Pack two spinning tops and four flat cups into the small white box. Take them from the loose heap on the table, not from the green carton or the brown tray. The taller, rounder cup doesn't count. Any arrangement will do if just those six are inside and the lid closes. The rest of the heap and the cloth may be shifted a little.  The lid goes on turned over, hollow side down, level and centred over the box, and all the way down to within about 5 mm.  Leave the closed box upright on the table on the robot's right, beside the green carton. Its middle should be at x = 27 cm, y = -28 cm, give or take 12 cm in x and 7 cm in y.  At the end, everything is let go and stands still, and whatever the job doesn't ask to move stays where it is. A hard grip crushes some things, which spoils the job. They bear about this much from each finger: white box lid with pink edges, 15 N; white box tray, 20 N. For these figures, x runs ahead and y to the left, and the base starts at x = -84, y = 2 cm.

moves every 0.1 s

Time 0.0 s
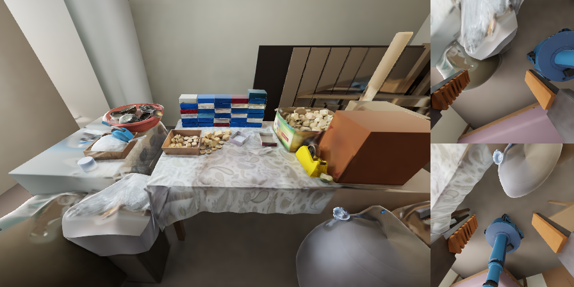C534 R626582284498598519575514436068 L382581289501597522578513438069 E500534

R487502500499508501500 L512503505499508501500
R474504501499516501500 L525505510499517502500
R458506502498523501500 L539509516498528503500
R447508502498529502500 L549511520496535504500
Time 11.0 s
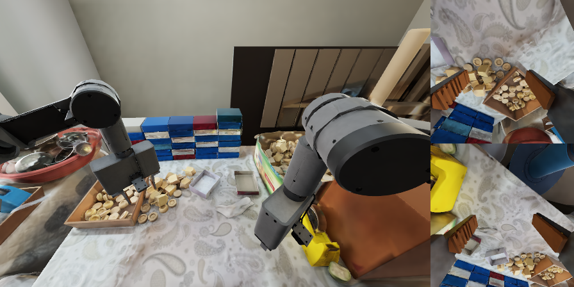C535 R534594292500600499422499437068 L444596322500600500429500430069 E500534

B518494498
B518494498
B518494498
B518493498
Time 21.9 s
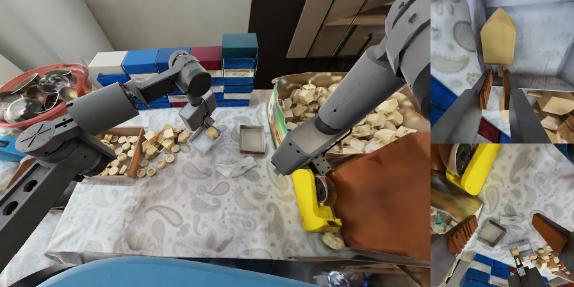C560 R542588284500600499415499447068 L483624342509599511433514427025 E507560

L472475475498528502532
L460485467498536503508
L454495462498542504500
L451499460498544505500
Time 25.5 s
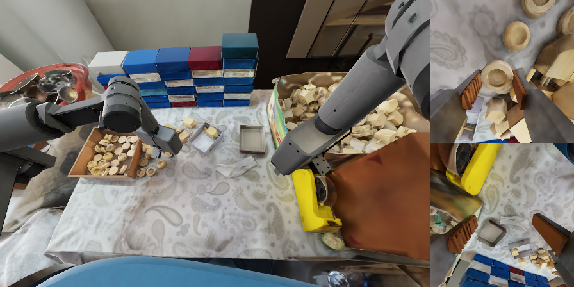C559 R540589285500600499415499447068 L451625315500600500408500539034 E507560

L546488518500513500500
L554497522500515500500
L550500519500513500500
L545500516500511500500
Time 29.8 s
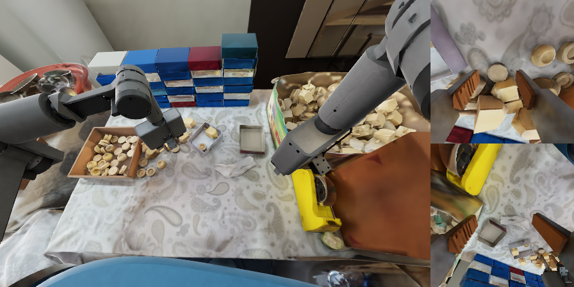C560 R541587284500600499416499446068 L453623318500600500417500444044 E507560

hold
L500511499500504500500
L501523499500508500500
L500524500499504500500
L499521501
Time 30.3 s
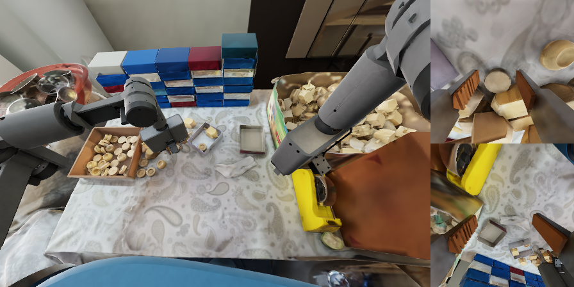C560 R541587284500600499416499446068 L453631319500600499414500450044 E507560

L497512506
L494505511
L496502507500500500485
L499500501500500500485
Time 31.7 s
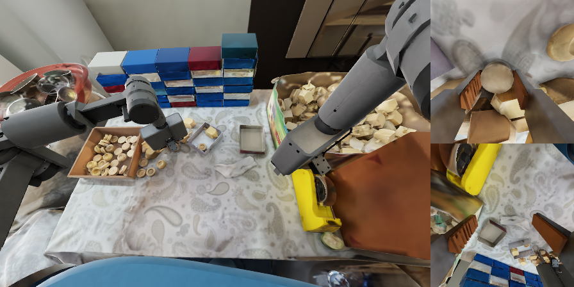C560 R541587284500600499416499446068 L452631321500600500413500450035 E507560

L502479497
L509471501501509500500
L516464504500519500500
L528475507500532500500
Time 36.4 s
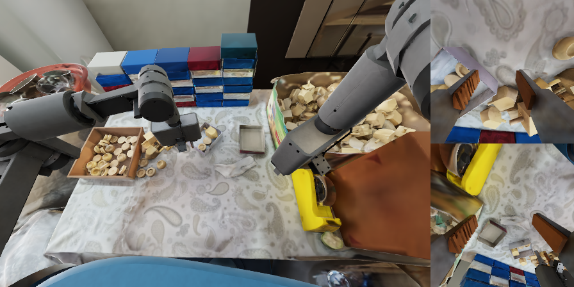C560 R541587284500600499416499446068 L464622316500600501405500470044 E507560

L458500476500454500500
L459500477500454500500
L460500477500454499500
L460500477500454499500
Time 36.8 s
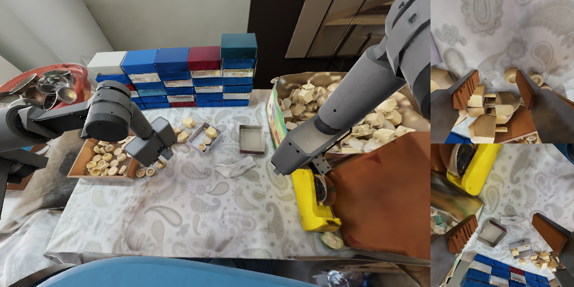C560 R541587284500600499416499446068 L446622305500600500449500414044 E507560

L460501477500459500500
L463502478500464500500
L473501485500475500500
L483501491500485500500
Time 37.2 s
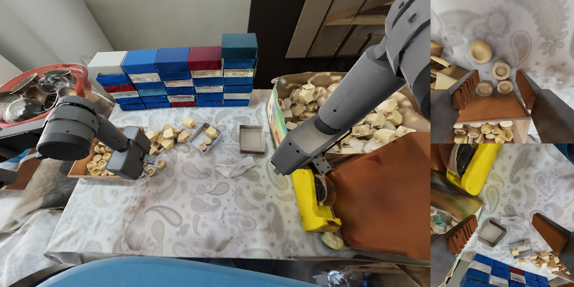C560 R541587284500600499416499446068 L433623297500600500493500400044 E507560

L492501496500493500500
hold
hold
hold
L499508501500504500500
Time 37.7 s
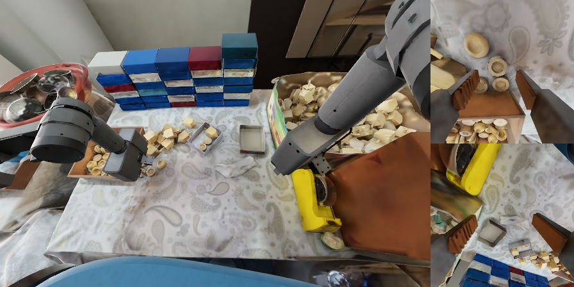C560 R541587284500600499416499446068 L432624296500600500495500400044 E507560

L497517502500507500500
L497518501500504500500
L499516500500502500500
L500515500
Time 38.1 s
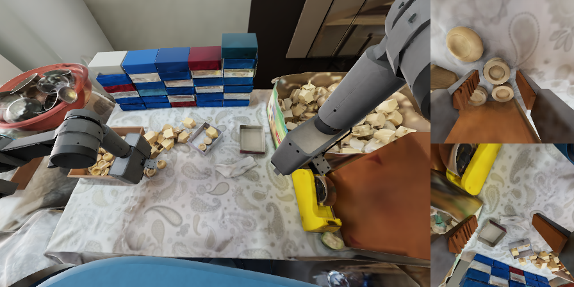C560 R541587284500600499416499446068 L431631297500600500489500401044 E507560

L500514500
L499507500499500500485
L500501500500500500485
L500500500500500500494
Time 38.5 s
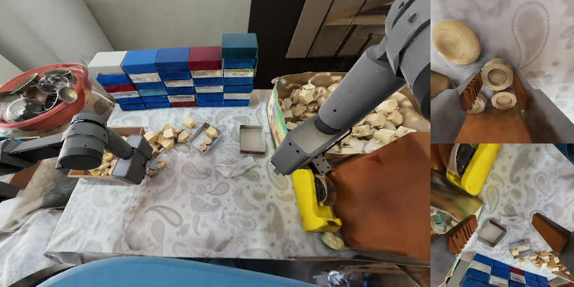C560 R541587284500600499416499446068 L431633297500600500489500401034 E507560

L500500500500500500495
hold
hold
L500500500500500500506
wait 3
L500495500
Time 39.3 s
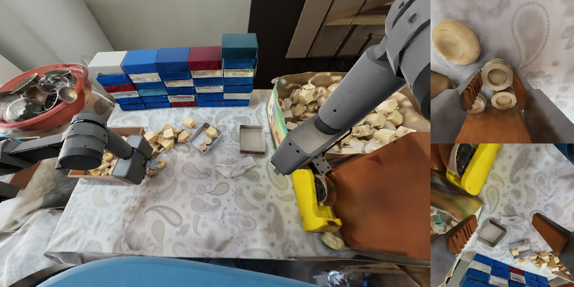C560 R541587284500600499416499446068 L431633297500600500489500401034 E507560

L500490500
L500483500
L500479500
L517480510500521500500
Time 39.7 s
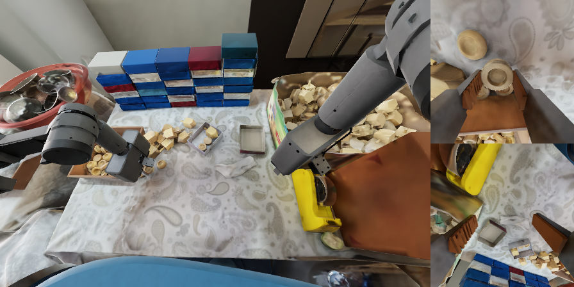C560 R541587285500600499416499446068 L432626298500600500482500402034 E507560

L533480520500542500500
L542488523500550500500
L544496523500553500500
L544499523500553500500
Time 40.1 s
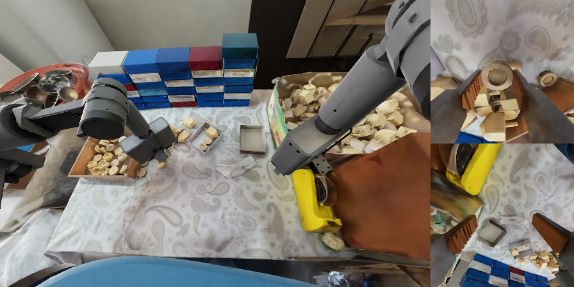C560 R542587284500600499416499446068 L449621308500600500418500443034 E507560

L543500523500552500500
L543500522500551500500
L544500522500551500500
L544500523500550500500
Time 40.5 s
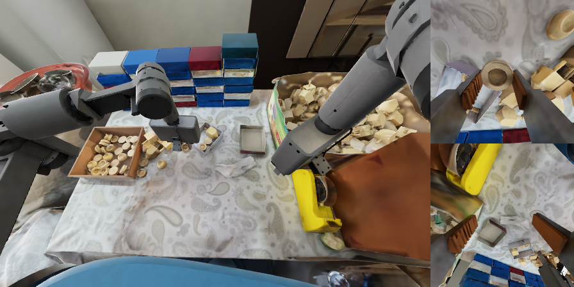C560 R542587284500600499416499446068 L468621318500600500402500521034 E507560

L544500523500547500500
L532500517500532500500
L522500509500519500500
L510500504500509500500
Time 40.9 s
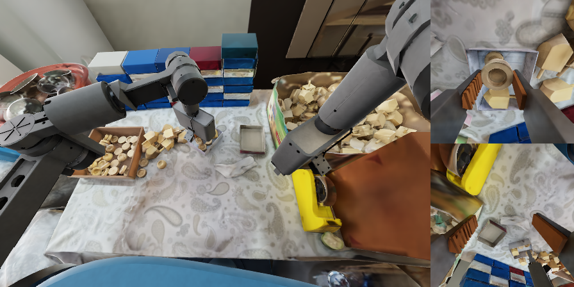C560 R542587284500600499416499446068 L480621325500600500420501560034 E507560

L503500501
hold
hold
L500508498
L499516497
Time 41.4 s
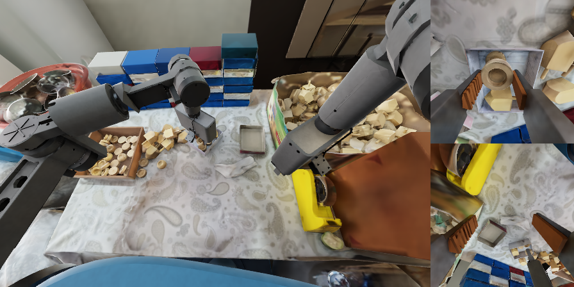C560 R542587284500600499416499446068 L480624324500600500421500561034 E507560

L500517497
L500515498
L501511497
L501507495
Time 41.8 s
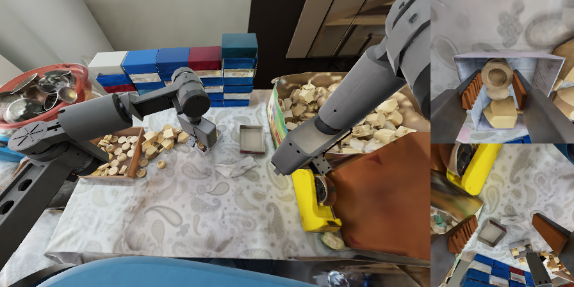C560 R542587284500600499416499446068 L480629323500600500421500561034 E507560

L500503497500500500514
L500500500500500500506
hold
hold
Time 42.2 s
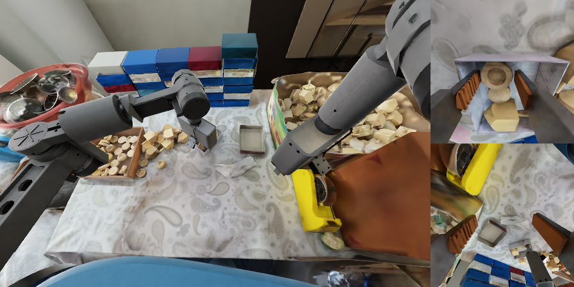C560 R542587284500600499416499446068 L480630323500600500421500561041 E507560

hold
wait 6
L500490500
L500479500
L482483490502478500505
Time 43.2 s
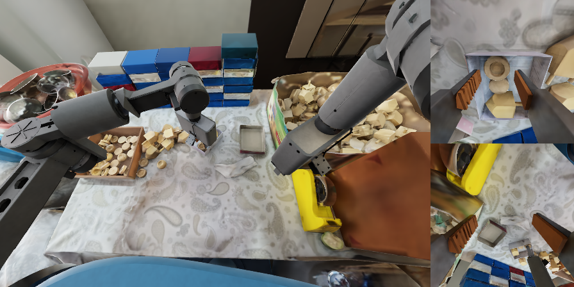C560 R542587284500600499415499447068 L479624322500600500416500554042 E507560

L464490479505455499505
L455495477507451499500
L455498477507450500500
L456500477507449501500
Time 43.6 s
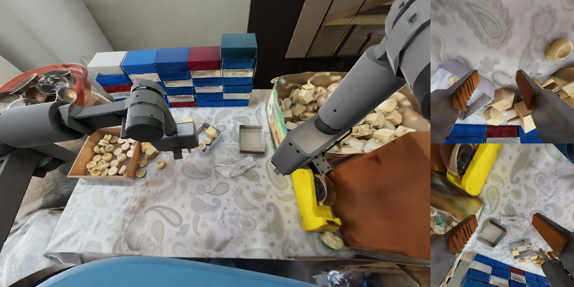C560 R541587284500600499416499446068 L461622311497600509402499479045 E507560

L455500475507448502500
L456500476506449504500
L456500476505451505500
L458500476504454505500
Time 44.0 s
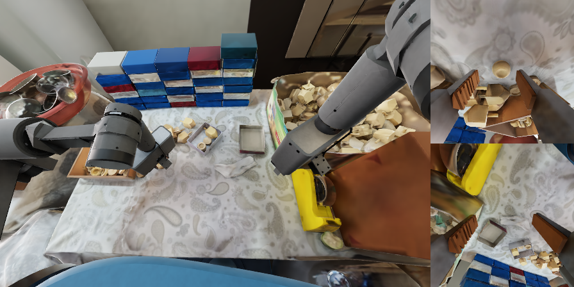C560 R541587284500600499416499446068 L442622301482598511447500415045 E507560

L459501476503456505500
L469501482501469504500
L480501489500482502500
L490500494501491501500
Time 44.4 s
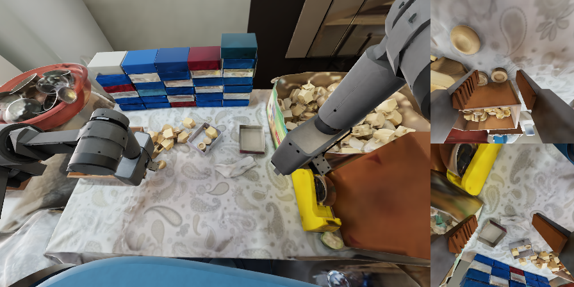C560 R541587284500600499416499446068 L431623294475597504486500401045 E507560

L497500498
hold
hold
hold
L497510501
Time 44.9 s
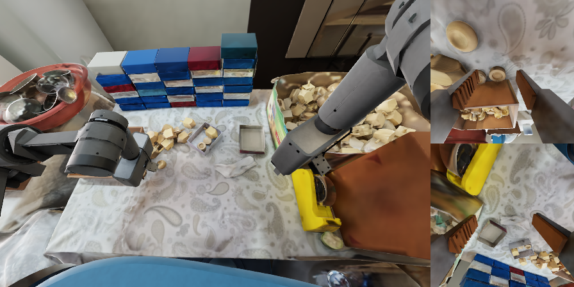C560 R542587284500600499416499446068 L430624294474597503487500401045 E507560

L494521502499501499500
L493523502
L492521501
L489512501
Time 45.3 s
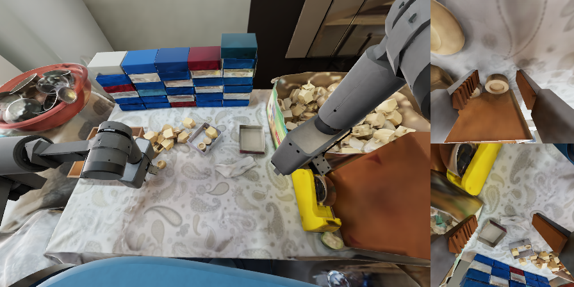C560 R542587284500600499416499446068 L427632294475597503486499401045 E507560

L486504502
L485502502
L485501502
L492501501500500500484
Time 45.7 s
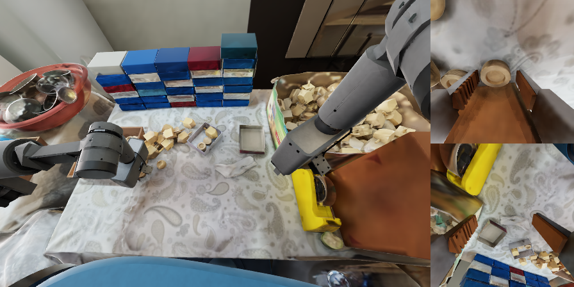C560 R542587284500600499416499446068 L421633295475597503486499401040 E507560

L498500500500500500484
L500500500500500500495
hold
hold
hold
L500500500500500500507
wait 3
L501495499
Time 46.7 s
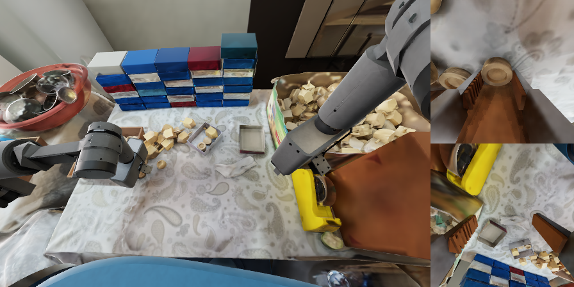C560 R542587284500600499416499446068 L421633295475597503486499401033 E507560

L502489499
L502483500
L503479500
L514470508501512500500
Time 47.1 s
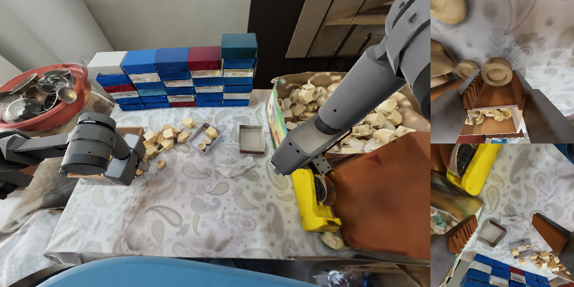C560 R541587284500600499416499446068 L423624296475597504482500402033 E507560

L525463514501524500500
L538472522500536500500
L548483528500546501500
L552493529501549500500
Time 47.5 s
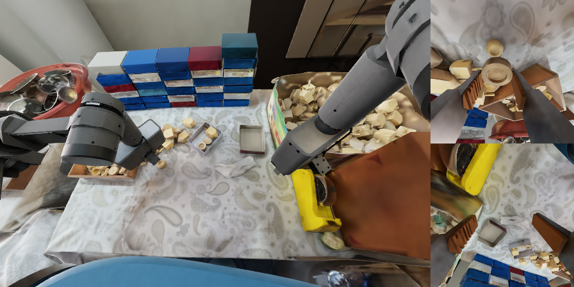C560 R542587284500600499416499446068 L440614306481597517429499430033 E507560

L552499529501550500500
L552500529500549500500
L552500529500549500500
L552501528500549499500
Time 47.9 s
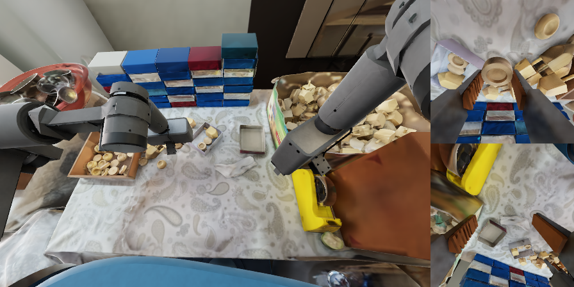C560 R541587284500600499416499446068 L463614319500597525400499501033 E507560

L551503527500548500500
L545511524500539500500
L539518521500531499500
L527516514500520499500
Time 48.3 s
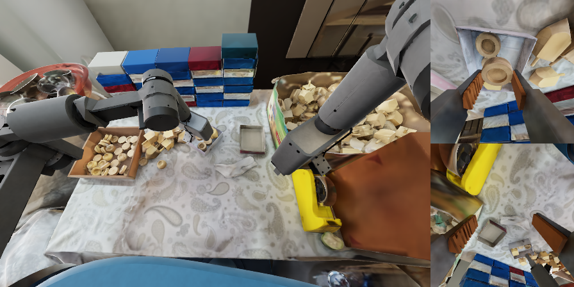C560 R542587284500600499416499446068 L481619329514597522416500554033 E507560

L517511507500511500500
L507505504500505500500
L502501501
hold
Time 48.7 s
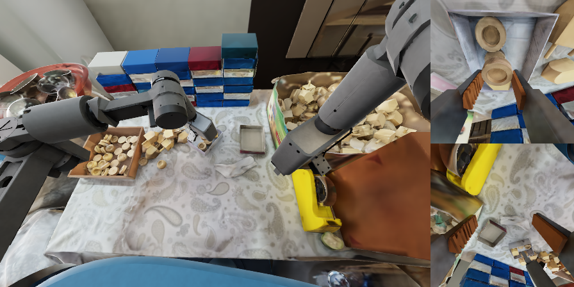C560 R541587284500600499416499446068 L484621330515597521420500561033 E507560

hold
L501505500
L502509500499500500500
L501509500
L501509499
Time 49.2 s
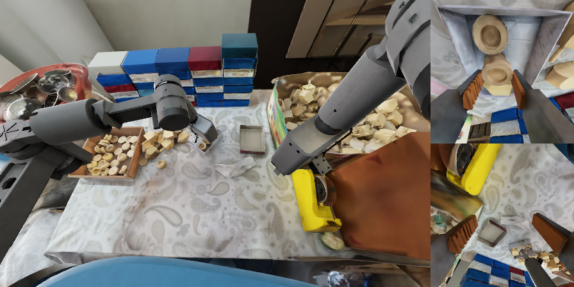C560 R541587284500600499416499446068 L484625330515597520420500560033 E507560

L504506502
L506504504
L505506502
L503508499
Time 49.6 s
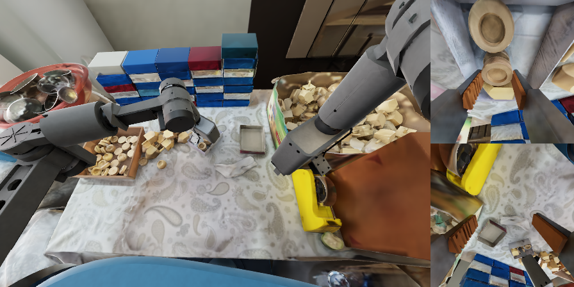C560 R541587284500600499416499446068 L486627331515597520420500560033 E507560

L501507499
L500506500
L500504500500500500514
L500501500500500500507
